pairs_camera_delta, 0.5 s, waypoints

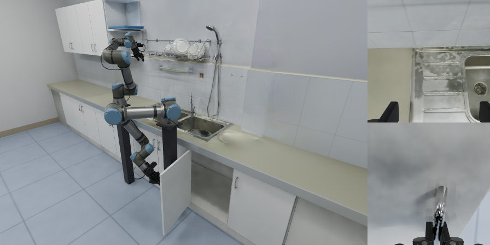R -184 488 1594, 69 73 0, -39 36 -85, 10. L -484 -701 2286, 32 66 68, 75 27 -61, 87. Camera 1600, 0 -92 -39

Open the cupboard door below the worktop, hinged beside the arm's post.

R: position x=-24 y=-7 z=+16 rotation rx=+0.2 ry=+3.5 rz=+1.5 grip=+40
